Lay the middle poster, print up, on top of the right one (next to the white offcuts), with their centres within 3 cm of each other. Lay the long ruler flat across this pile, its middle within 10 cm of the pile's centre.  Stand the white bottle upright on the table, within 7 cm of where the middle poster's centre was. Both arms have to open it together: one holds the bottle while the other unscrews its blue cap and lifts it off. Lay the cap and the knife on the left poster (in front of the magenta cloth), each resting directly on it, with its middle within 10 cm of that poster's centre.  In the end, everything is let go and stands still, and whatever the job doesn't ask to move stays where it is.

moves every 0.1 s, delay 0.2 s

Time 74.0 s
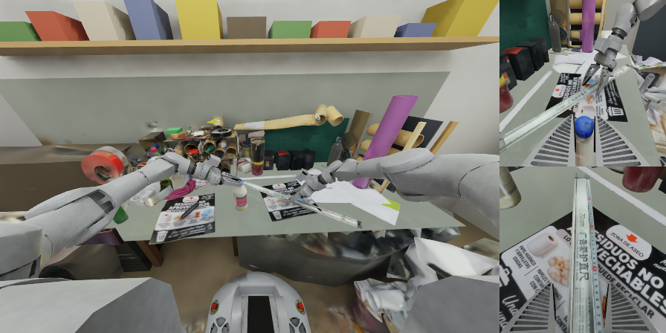C531 R558658417449581530552501585078e599553312 L487616404584549523527499404029e401549303 E500530

R498498500500500501460 L500499503
R499498500500500500460 L500499503
R499499499500500500460 L500499503
R501499500500500500460 L500499502
R503499501500500500460
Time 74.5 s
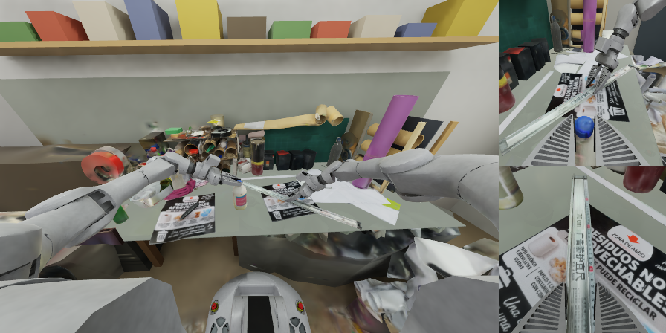C531 R557658416449581529552502585043e599553312 L486616405584549523527499404029e401549303 E500530

hold
R498500500
hold
hold
hold
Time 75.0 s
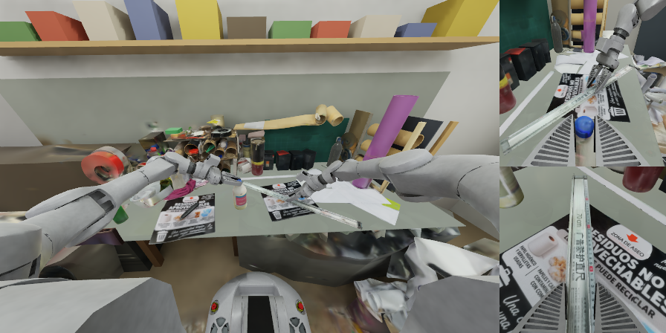C531 R558658417449581529552502585043e599553312 L486616405584549523527499404029e401549303 E500530

hold
hold
R499491500
R498482500
R500485501
